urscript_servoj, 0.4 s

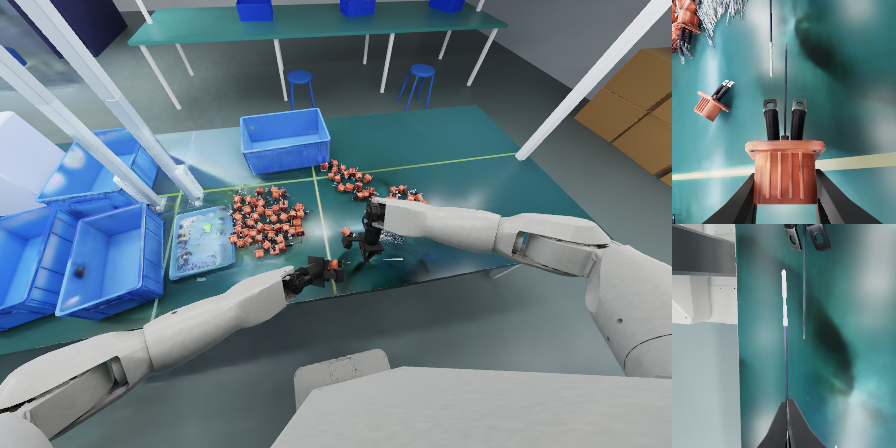R joints -52 -42 85 84 -6 -39 72, 471 -147 97, -36 16 -92, 93 1 -36, 1. L joints 41 44 -88 -100 -5 16 10, 472 -5 97, 40 -62 -67, -79 14 -60, 32. Torso joints -182. Base. Head -12 57. Camera 170 45 852, 53 -12 -84, -20 -98 2
servoj([-0.9084, -0.7351, 1.4891, 1.4647, -0.1082, -0.6791, 1.2609]) # right
rq_move(252) # right
servoj([0.7118, 0.7739, -1.5412, -1.7391, -0.0797, 0.2817, 0.1800]) # left
rq_move(165) # left
set_torso([-0.182])
set_base([0.000, 0.000, 0.0000])
set_head([-0.2048, 1.0012])

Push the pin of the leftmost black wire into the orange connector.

servoj([-0.9067, -0.7233, 1.4891, 1.4620, -0.1082, -0.6868, 1.2609]) # right
rq_move(255) # right
rq_move(255) # left
